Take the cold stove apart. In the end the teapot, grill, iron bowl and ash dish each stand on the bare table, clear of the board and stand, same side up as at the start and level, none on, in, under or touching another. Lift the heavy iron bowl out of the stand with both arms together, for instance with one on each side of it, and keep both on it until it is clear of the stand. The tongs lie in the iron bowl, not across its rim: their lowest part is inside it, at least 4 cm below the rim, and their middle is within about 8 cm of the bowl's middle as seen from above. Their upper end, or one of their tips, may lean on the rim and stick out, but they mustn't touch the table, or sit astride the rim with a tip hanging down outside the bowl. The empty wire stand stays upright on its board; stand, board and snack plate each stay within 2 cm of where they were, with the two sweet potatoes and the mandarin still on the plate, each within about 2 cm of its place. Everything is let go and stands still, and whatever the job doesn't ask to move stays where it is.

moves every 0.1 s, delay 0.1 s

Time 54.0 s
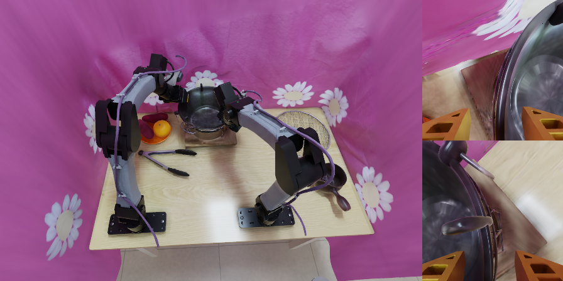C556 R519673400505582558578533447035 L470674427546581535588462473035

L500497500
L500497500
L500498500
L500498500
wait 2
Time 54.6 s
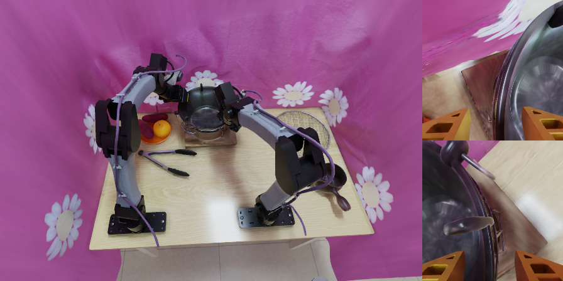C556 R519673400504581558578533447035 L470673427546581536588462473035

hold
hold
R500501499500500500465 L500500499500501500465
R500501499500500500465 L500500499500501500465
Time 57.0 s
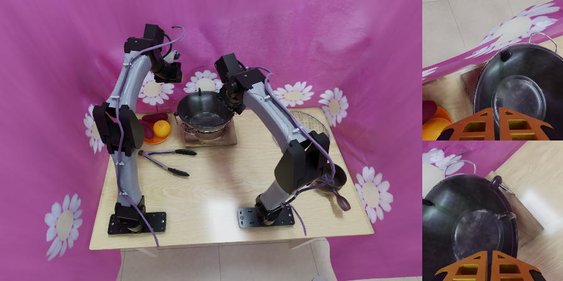C556 R518648399501583556578535448000 L470647427543582538590465473000

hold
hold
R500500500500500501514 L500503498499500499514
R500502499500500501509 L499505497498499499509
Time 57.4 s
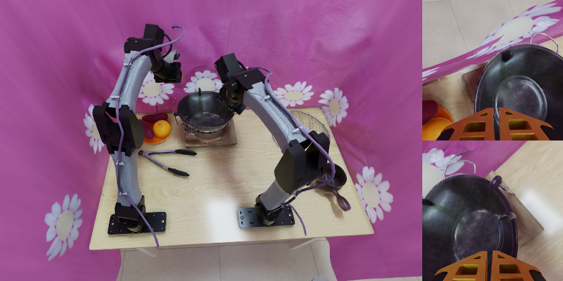C556 R518648399501583556578535448003 L470647427543582539590465474002

R501507497499500502513 L497511493496498499512
R502512495498501502505 L495517489494496498505
R502517493498501503512 L493521485492495498512
R502517492498501504508 L492514483494494498508
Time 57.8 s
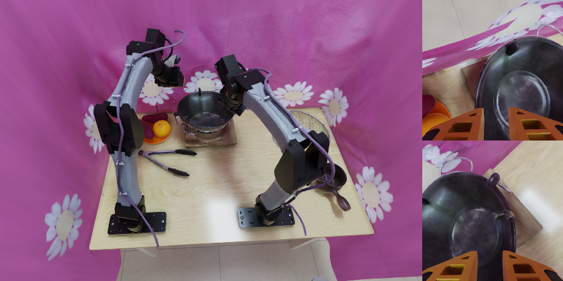C556 R518650399501584554578533447017 L470654426542585533591464478016

R502514492499501505512 L491504483497494498512
R502508493500502506508 L490498485498494498509
R501505494501502506500 L490496489500495498505
R500503495502502505500 L491498490500495498500
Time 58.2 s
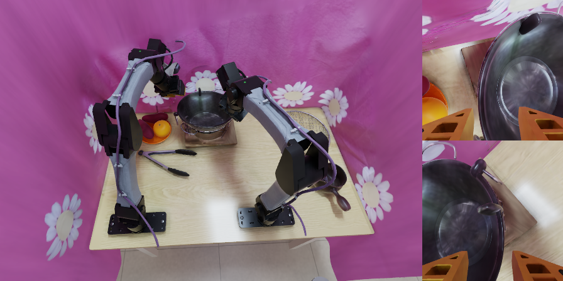C556 R519656396500586550578532446031 L468661421541587527591462485030

R501503495502502505500 L492499490499496498500
R501503496501502505500 L493497491499496498500
R501502496501502505500 L493495492500497498500
R501501497501502504500 L494496491500497498500
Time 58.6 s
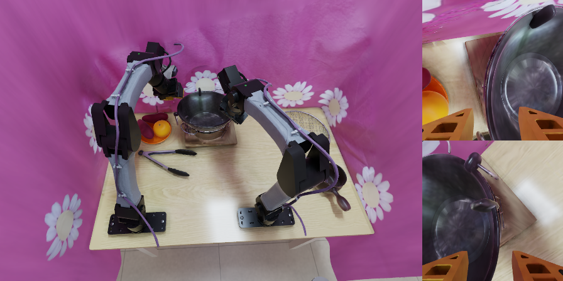C556 R519658395499587550577533445031 L467663420540588526592461490030

R501502496501502504500 L495496490500497498500
R501502495501503504500 L495495490500497498500
R501501496502503504500 L496493492
R501499497502502504500 L496491494
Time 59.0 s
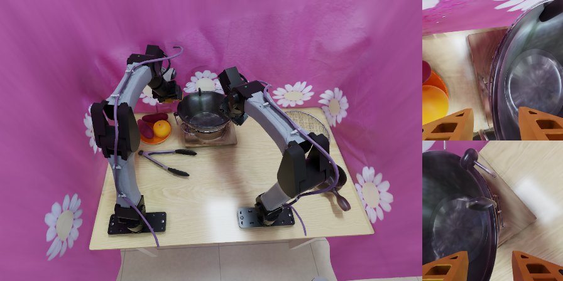C556 R520660395498587549577533445031 L466666418540589524592461493030

R500497498502502504500 L497490495503499499500
R500497498502502503500 L497490494
R501497498502502503500 L497490494
R501497498502502503500 L497489494
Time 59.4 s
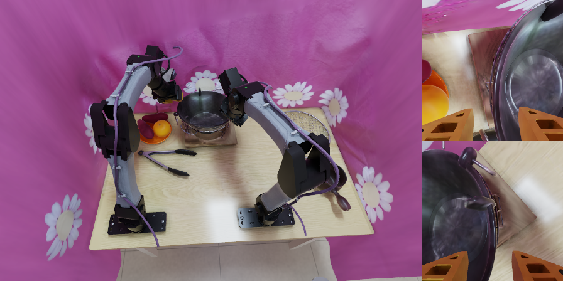C556 R520660394497587549576534444031 L465666418540589524592461494030

R501497498502502503500 L497490496
L498494498
hold
L501503499
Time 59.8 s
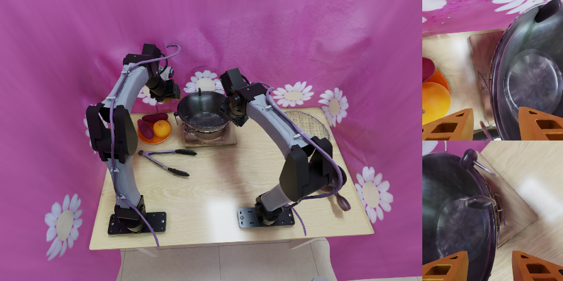C556 R520659394496586551574536444031 L464662417540588527592460493030

L501503500
L501502500
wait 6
R500503501 L501503501
R499505502 L502505502
